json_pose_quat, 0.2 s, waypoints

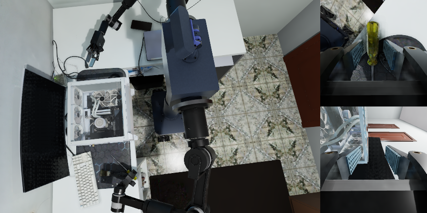R 533 -223 279, 36 93 6, -2 -5 100, 48. L 376 519 14, 0 -1 -100, 73 68 -1, 39. Camera 152 318 1271, -2 -21 -98, -99 12 0
{"right": {"position": [0.533, -0.223, 0.279], "rotation": [0.133, 0.123, 0.674, 0.716], "gripper": 0.048}, "left": {"position": [0.376, 0.519, 0.014], "rotation": [0.000, 0.400, 0.917, -0.004], "gripper": 0.039}}

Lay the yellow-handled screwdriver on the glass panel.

{"right": {"gripper": 0.050}, "left": {"position": [0.376, 0.518, 0.010], "rotation": [0.000, 0.403, 0.915, -0.004], "gripper": 0.042}}
